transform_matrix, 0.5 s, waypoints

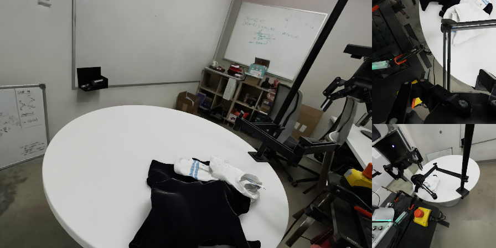R 269 -203 331, 10 20 -97, 89 -46 0, 87. Camera 377 451 411, 44 -80 -41, -78 -56 27
matrix: 0.445 0.889 0.105 0.269 0.867 -0.457 0.198 -0.203 0.224 0.002 -0.975 0.331; gripper: 0.087

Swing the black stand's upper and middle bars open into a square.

matrix: 0.443 0.890 0.108 0.269 0.868 -0.456 0.196 -0.201 0.223 0.007 -0.975 0.333; gripper: 0.088
